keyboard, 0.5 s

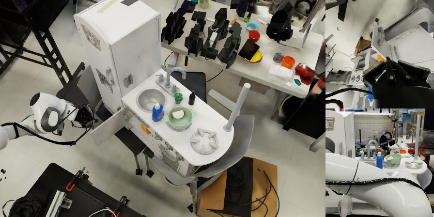R -361 1236 678, 58 80 12, -23 2 97, 0. Camera 1434, 0 85 52, 100 0 0

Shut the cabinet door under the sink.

> d19 f37 s24 e4 l1 x1
